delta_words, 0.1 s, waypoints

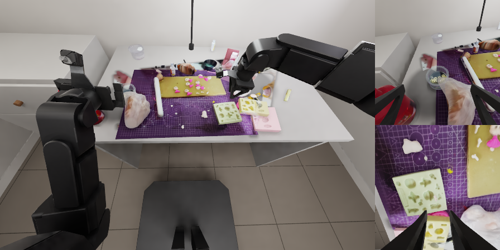R 203 368 372, -10 99 4, 4 -3 100, 35. L -253 267 291, -11 35 93, 99 14 6, 99. Base. Camera 464, 3 87 50, 100 -3 0

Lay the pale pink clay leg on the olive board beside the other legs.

R right 12 down 14 ccw 3 tipright 1 open 1 L down 1 tipaway 0 B500500500
